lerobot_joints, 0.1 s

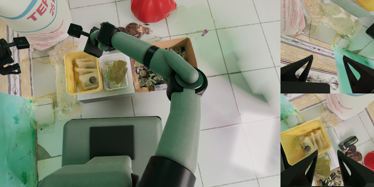R joints -67 18 -72 -81 48 42 -25, 500 63 292, 17 47 -87, 95 -31 2, 55. L joints -87 50 -100 -70 31 34 -57, 436 388 303, -6 9 -99, -87 -49 1, 89. Camera 154 -117 985, 18 -3 -98, -5 -100 2
{"right_j1.pos": -67.5, "right_j2.pos": 18.2, "right_j3.pos": -71.6, "right_j4.pos": -81.0, "right_j5.pos": 48.1, "right_j6.pos": 42.5, "right_j7.pos": -24.9, "right_grip.pos": 61, "left_j1.pos": -87.0, "left_j2.pos": 50.0, "left_j3.pos": -99.8, "left_j4.pos": -70.5, "left_j5.pos": 31.1, "left_j6.pos": 33.8, "left_j7.pos": -56.7, "left_grip.pos": 99}

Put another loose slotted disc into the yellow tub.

{"right_j1.pos": -55.1, "right_j2.pos": 28.1, "right_j3.pos": -63.1, "right_j4.pos": -77.1, "right_j5.pos": 55.4, "right_j6.pos": 35.9, "right_j7.pos": -11.7, "right_grip.pos": 62, "left_j1.pos": -87.0, "left_j2.pos": 50.0, "left_j3.pos": -99.8, "left_j4.pos": -70.5, "left_j5.pos": 31.1, "left_j6.pos": 33.8, "left_j7.pos": -56.7, "left_grip.pos": 100}
